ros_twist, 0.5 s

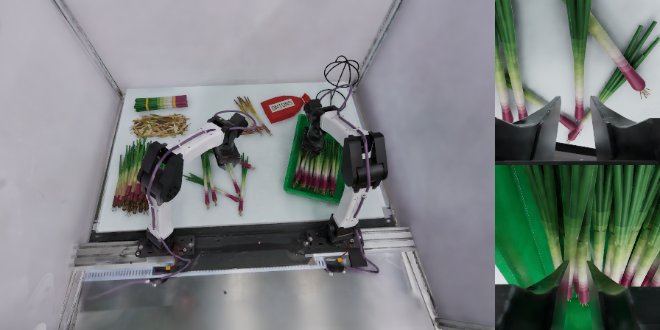R 327 -250 53, 10 -4 -99, -30 -95 1, 19. L 290 75 70, 17 8 -98, 31 -95 -2, 34. Camera -169 13 963, 45 -1 -89, -5 -100 -1

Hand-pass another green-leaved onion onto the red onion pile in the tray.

right_twist: {linear: {x: -0.001, y: 0.001, z: 0.047}, angular: {x: -0.01, y: 0.00, z: 0.00}}
right_gripper: {position: 0.019}
left_twist: {linear: {x: -0.001, y: -0.001, z: -0.066}, angular: {x: 0.00, y: 0.02, z: 0.00}}
left_gripper: {position: 0.034}
